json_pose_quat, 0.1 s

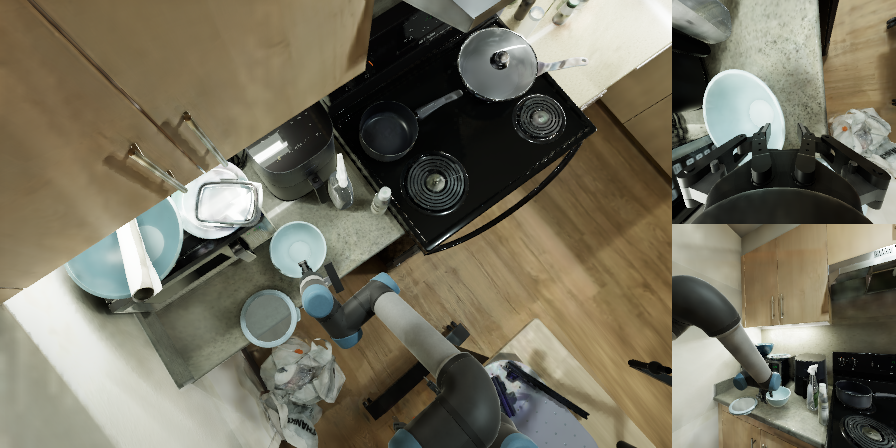R 711 102 81, 32 -9 -94, -91 24 -34, 43. Camera 592 99 1371, 14 -13 -98, -65 -76 0
{"arm": {"position": [0.711, 0.102, 0.081], "rotation": [0.101, -0.601, 0.781, -0.137], "gripper": 0.043}}

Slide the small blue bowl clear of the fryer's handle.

{"arm": {"position": [0.714, 0.100, 0.076], "rotation": [0.102, -0.601, 0.781, -0.138]}}
